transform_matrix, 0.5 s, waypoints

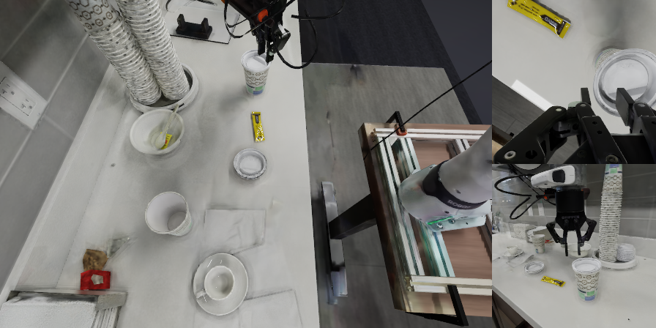R 478 -309 167, 0 0 -100, 63 -78 0, 32. Camera 496 238 584, 3 -45 -89, -100 -6 -1
matrix: 0.777 0.629 0.000 0.478 0.629 -0.777 0.002 -0.309 0.001 -0.002 -1.000 0.167; gripper: 0.032

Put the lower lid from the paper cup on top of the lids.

matrix: 0.775 0.631 -0.003 0.478 0.631 -0.775 0.003 -0.310 0.000 -0.004 -1.000 0.125
